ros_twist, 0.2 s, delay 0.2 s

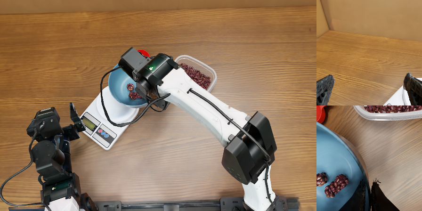R 335 32 145, 21 -2 -98, -57 -81 -11, 5. L 283 325 171, 95 24 -22, 25 -97 1, 90. Camera 31 28 897, 34 0 -94, -3 -100 -1

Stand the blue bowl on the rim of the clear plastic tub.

right_twist: {linear: {x: 0.041, y: -0.142, z: 0.007}, angular: {x: 0.02, y: 0.03, z: -0.02}}
right_gripper: {position: 0.000}
left_twist: {linear: {x: 0.067, y: -0.081, z: -0.016}, angular: {x: -0.33, y: 0.20, z: 0.21}}
left_gripper: {position: 0.090}
